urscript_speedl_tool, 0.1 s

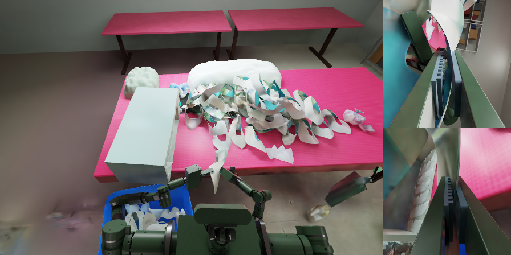R 162 1000 531, -54 35 77, 62 78 7, 4. L 99 927 472, 90 13 41, 5 -98 19, 7. Camera 1132, -1 76 65, 100 1 0

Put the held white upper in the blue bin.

speedl(in_tool([0.000, 0.000, 0.000, 0.00, 0.00, 0.00]), a=5) # right
rq_move(147) # right
speedl(in_tool([0.000, 0.000, 0.000, 0.00, 0.00, 0.00]), a=5) # left
rq_move(255) # left
